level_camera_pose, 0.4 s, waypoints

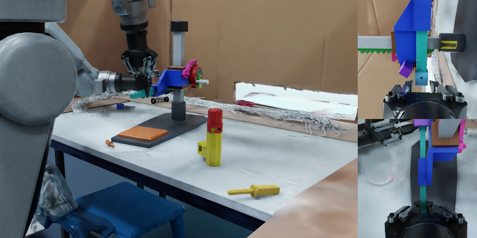R -88 169 964, 11 97 23, 90 0 -43, 12. L -9 170 1150, 99 -1 -16, 1 100 -1, 38. Camera 272, 0 24 97, 100 -1 0
R478542491511597523590500457012 L498542538599499484501600499038

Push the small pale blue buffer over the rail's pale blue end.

R477542489511597522590500457000 L498542538599499484501600499039
